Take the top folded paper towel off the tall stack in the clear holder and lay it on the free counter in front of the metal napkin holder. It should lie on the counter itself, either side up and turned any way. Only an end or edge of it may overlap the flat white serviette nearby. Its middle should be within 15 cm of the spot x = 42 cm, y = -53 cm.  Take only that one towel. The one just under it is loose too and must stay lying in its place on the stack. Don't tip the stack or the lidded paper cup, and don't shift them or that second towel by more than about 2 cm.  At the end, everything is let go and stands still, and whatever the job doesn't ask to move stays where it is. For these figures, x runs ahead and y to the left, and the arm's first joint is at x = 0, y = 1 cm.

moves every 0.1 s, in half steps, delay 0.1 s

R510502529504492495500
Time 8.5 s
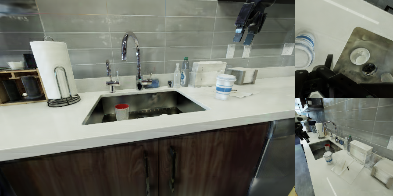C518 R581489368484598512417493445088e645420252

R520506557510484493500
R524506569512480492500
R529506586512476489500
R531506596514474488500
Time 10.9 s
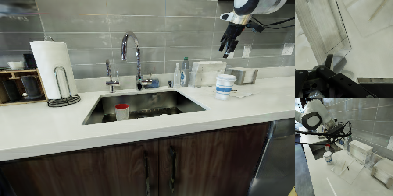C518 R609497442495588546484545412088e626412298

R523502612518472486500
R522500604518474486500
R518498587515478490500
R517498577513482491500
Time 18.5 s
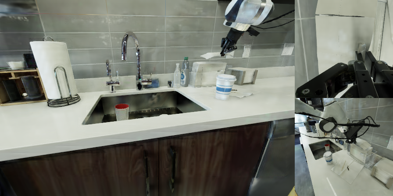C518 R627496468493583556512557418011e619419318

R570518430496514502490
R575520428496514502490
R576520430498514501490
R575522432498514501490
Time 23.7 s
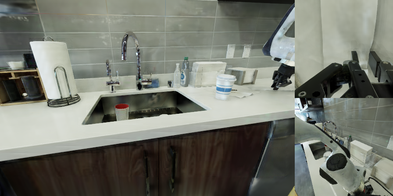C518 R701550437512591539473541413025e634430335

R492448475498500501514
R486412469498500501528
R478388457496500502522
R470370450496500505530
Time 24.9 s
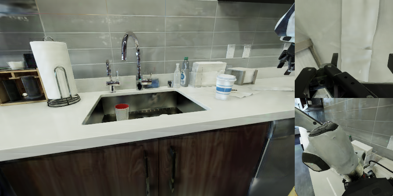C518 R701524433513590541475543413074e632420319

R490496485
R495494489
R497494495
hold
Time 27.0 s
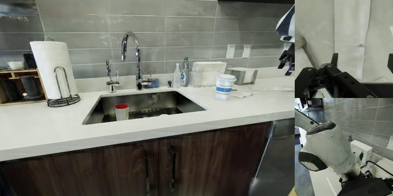C518 R699524430512592538473540412074e632418317

R502498504
R502498504
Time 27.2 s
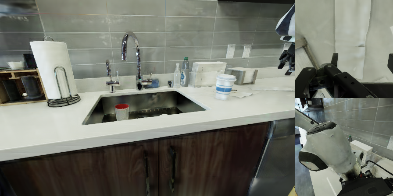C518 R699524431512592538473540412074e632418317

done
